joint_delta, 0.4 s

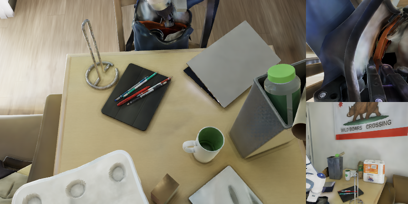R joints 23 24 -16 -143 49 144 43, 376 78 11, -22 32 -92, 97 14 -18, 6. Camera 1281 112 974, -45 -6 -89, -14 99 0

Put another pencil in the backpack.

R466567536543564511435494
